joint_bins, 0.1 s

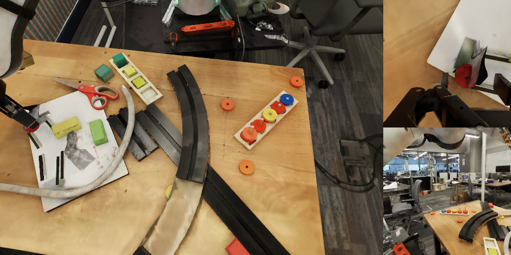R joints -7 50 -43 -91 39 125 -27, 509 -462 47, -3 1 -100, 60 80 -1, 57. Camera 805 -63 535, -45 3 -89, 5 100 0

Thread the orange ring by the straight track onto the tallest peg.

127 129 129 129 128 128 128 173
